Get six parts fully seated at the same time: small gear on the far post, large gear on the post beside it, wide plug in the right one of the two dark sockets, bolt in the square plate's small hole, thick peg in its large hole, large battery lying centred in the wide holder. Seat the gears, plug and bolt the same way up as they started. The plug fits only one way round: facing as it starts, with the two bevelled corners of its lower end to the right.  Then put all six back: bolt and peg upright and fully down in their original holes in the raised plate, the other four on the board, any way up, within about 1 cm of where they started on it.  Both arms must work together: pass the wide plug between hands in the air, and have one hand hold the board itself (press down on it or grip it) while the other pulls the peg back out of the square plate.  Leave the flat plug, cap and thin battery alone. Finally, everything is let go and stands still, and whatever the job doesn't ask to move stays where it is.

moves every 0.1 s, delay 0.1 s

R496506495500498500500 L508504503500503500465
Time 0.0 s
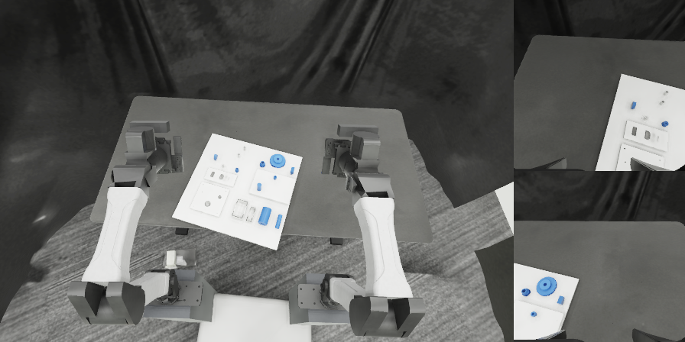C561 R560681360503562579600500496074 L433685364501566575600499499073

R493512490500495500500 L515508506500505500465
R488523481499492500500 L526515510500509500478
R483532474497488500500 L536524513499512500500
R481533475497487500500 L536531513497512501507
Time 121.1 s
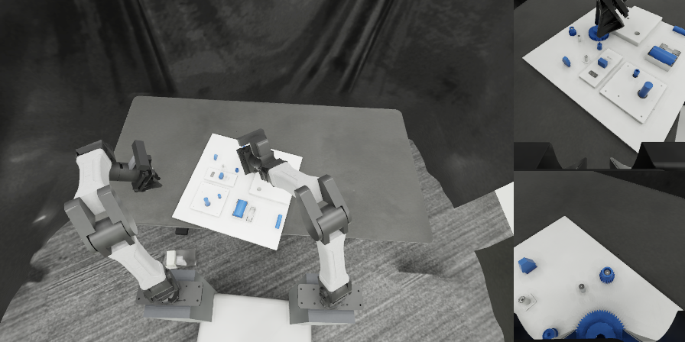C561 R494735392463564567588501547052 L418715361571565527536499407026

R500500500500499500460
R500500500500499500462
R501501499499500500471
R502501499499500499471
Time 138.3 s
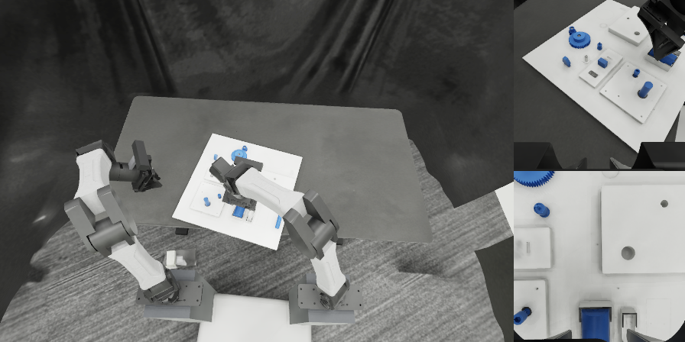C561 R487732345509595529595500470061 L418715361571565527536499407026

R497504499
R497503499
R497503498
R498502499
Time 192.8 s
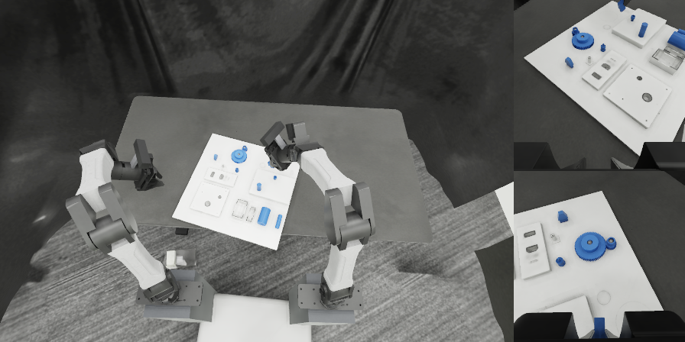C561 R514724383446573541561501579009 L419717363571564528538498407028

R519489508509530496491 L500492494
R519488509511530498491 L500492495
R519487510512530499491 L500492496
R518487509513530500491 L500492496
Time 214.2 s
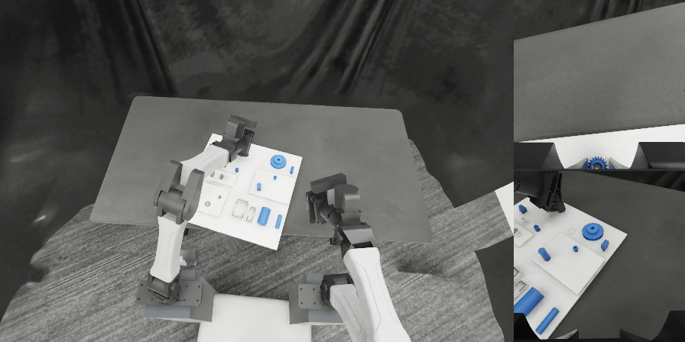C561 R545708336475564572595501532046 L489737411530565569592500460021

L500500499500501499483
L500500499500501499483
L501500499500501499483
L501493499
L501485499
L502476498
L502466498
L508458492500503499490
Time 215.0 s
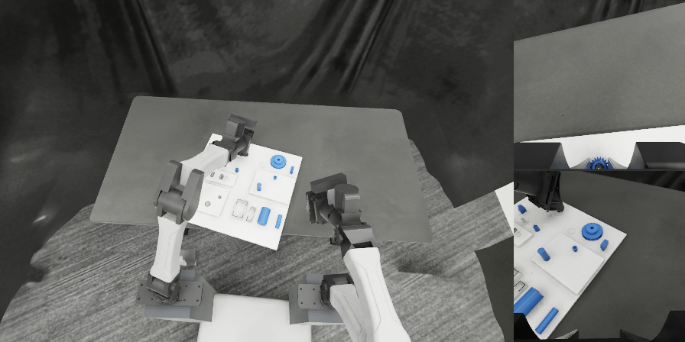C561 R545708336475565572595501532046 L489736411530566569592500460018

L512451486501504499490
L519453478501509499490
L526458471501515499490
L531475466501521499490
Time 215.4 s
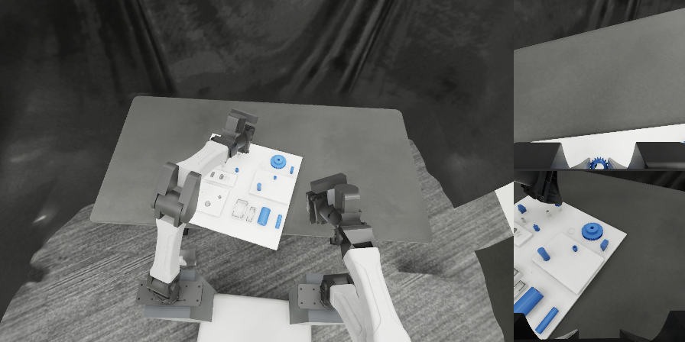C561 R545708336475565572595501532046 L491728409532566568590500457018

L529490463500525500490
L522508464499524502490
L518515469500522502490
L515513476501518501490
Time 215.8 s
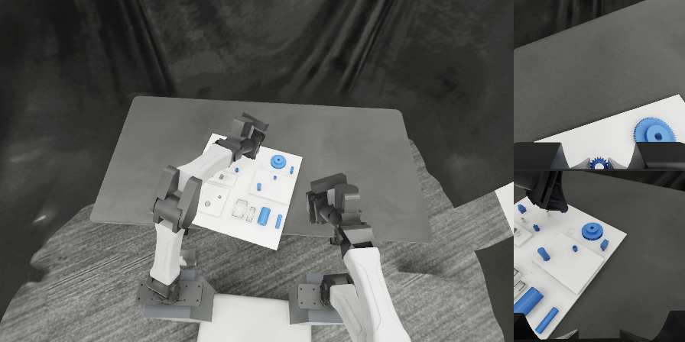C561 R545708336475565572595501532046 L500728400546567559579498439018

L512505484503514500490
L511503489503511499490
L510504490503509499490
L508507490502507500490
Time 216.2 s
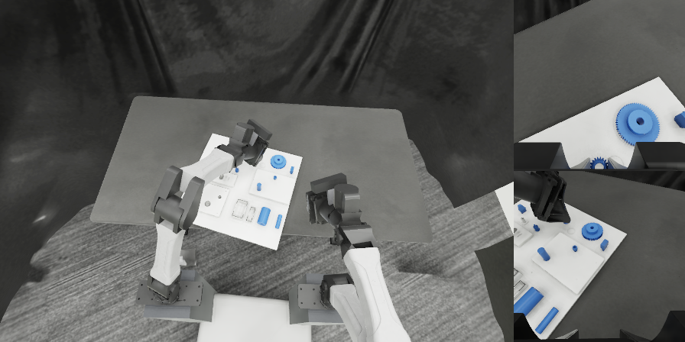C561 R545708336475565572595501532046 L503732396553566553571499430018

L506506490501506500490
L505507491500504501490
L504509492500503501490
L503511492500503501490
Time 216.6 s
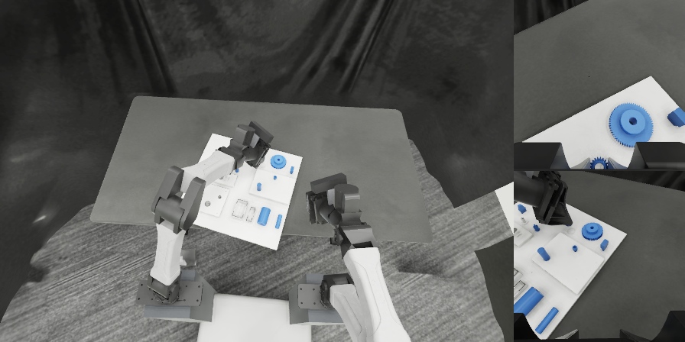C561 R545708336475565572595501532046 L505732395556565552568499427018

L503514491499503501490
L503516491499502502490
L503515492499502502490
L502513492498502502490
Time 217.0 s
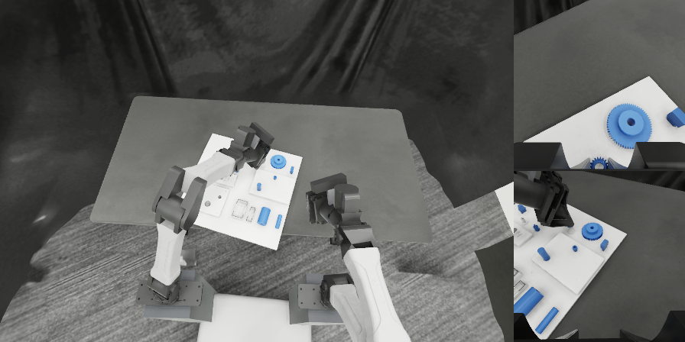C561 R545708336475565572595501532046 L506734395557564552567499426018

L500511493498501502490
L499510493
L499509494
L499509494
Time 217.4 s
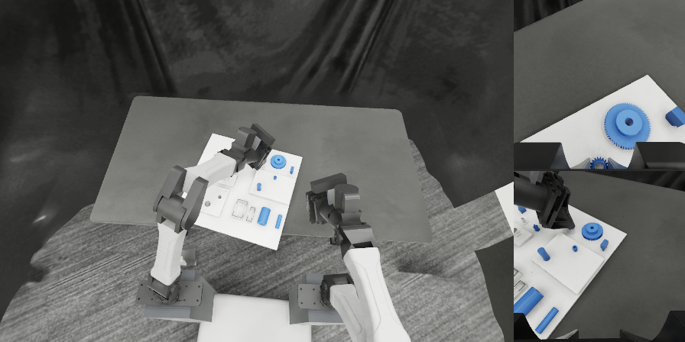C561 R545708336475565572595501532046 L507734395557564551567499426018

L498509494
L499507495
L499504497
hold
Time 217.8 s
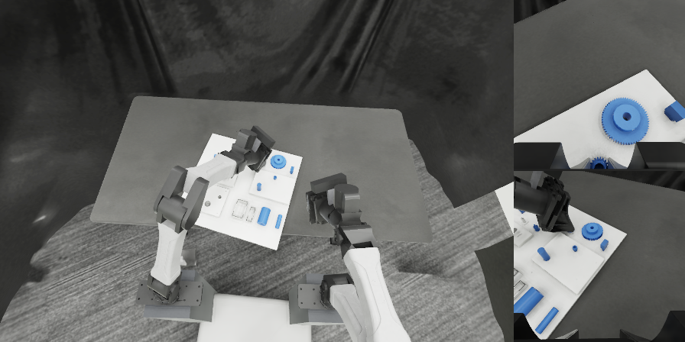C561 R545708336475565572595501532046 L506737393557565550567499425018

hold
hold
L499500500500500500518
L499500500500500500518
L499500500500500500517
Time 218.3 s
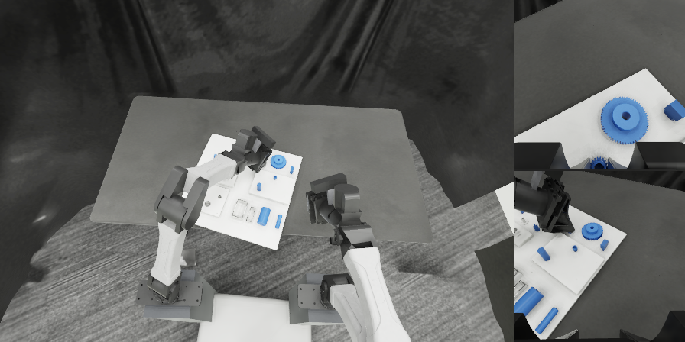C561 R545708336475565572595501532046 L506737393557565550566499425027

hold
hold
hold
hold
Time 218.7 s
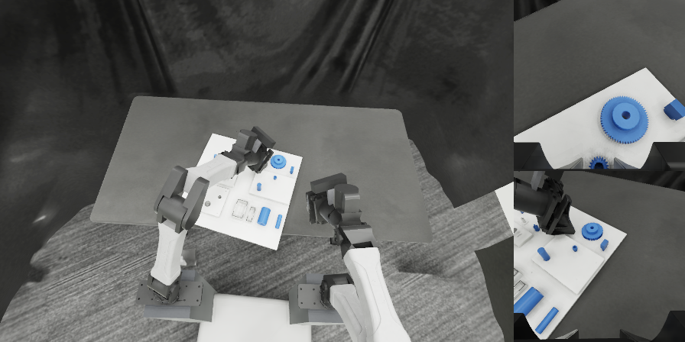C561 R545708336475565572595501532046 L506737393557565550566499425035

hold
L497490499
L494481497
L488466494
L483450491
L473439489
L464436489502501498500
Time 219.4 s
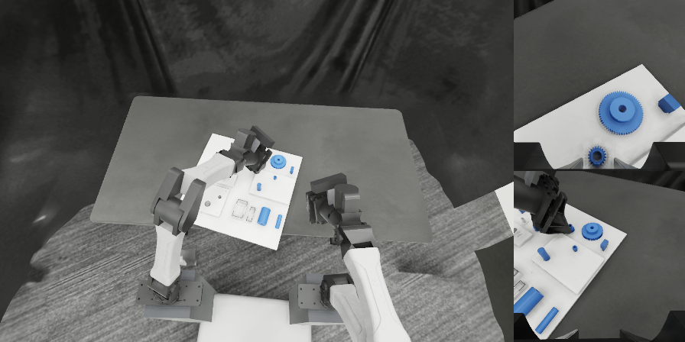C561 R545708336475565572595501532046 L504732390556567548566499425035

L457453486501503498500
L454474482499505500500
L454489478497507501500
L470495480497507501500
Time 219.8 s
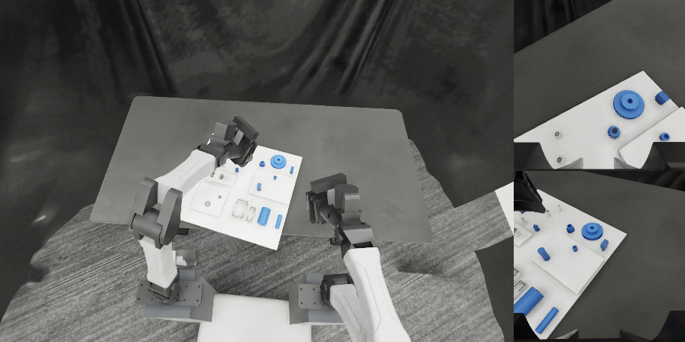C561 R545708336475565572595501532046 L490719389557565550566500425035

L472492481499507500500
L470486483501508499500
L464483481502508498500
L471482487503507498500
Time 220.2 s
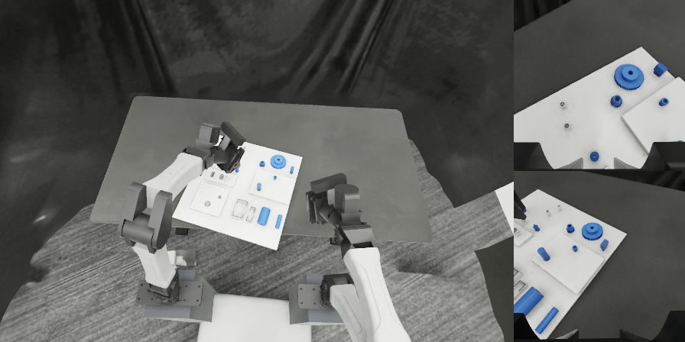C561 R545708336475565572595501532046 L480721383559568544562498422035

L470484487503507498500
L471486484502508498500
L466488480501509498500
L473487484501507499500
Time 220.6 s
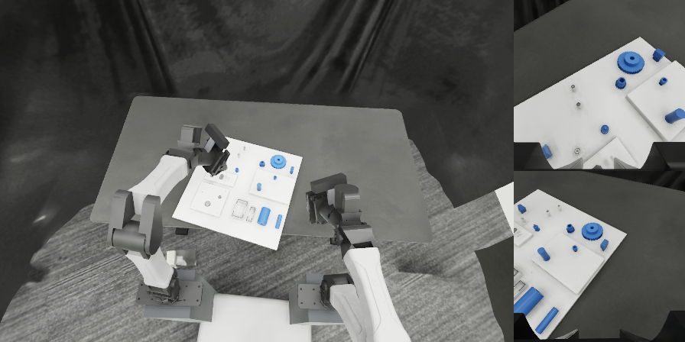C561 R545708336475565572595501532046 L469720380561567542559498419035

L471487484502507499500
L470487482502508499500
L465487479502509498500
L472487483502507498500
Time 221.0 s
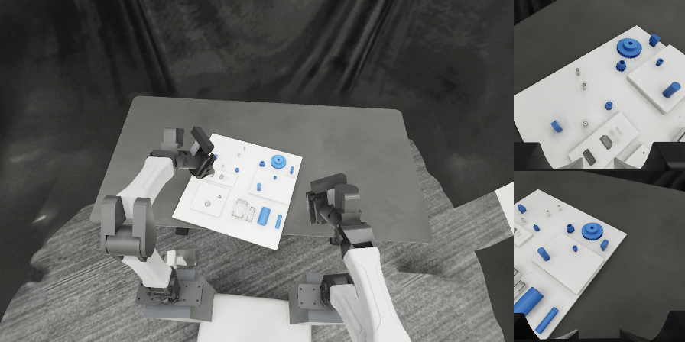C561 R545708336475565572595501532046 L458719376563567540555498416035

L472488482502508499500
L472488481502509499500
L467487479502509499500
L473485486502507498500
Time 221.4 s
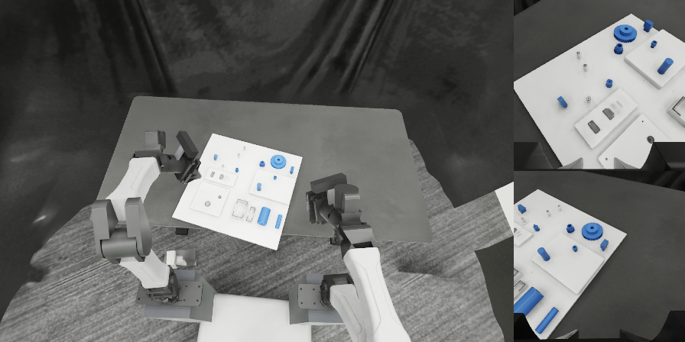C561 R545708336475565572595501532046 L447720372565567536551497414035

L473483488504507499500
L472483489504509499500
L467486486503509498500
L473489489502507498500
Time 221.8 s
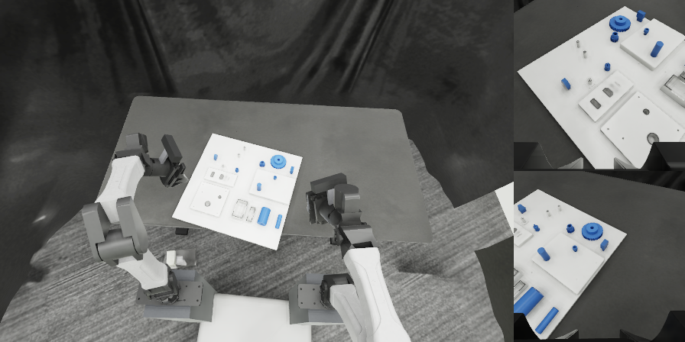C561 R545708336475565572595501532046 L436718368566567533547498411035

L477492488501507498500
L482493488501507498500
L483491491501507498500
L482491492502505499500
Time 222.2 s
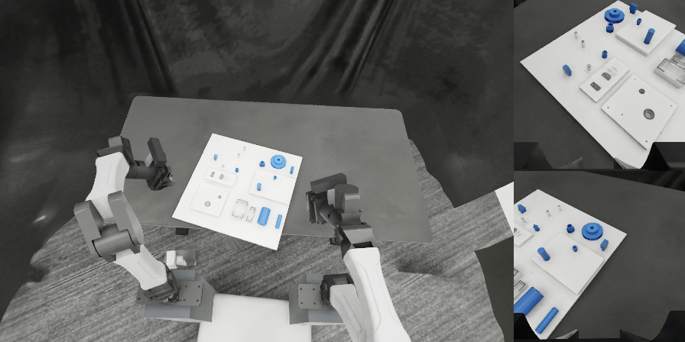C561 R545708336475565572595501532046 L427717364568567530542498409035

L485491494502504499500
L490491495502504499500
L491492497502503499500
L491492499502502499500
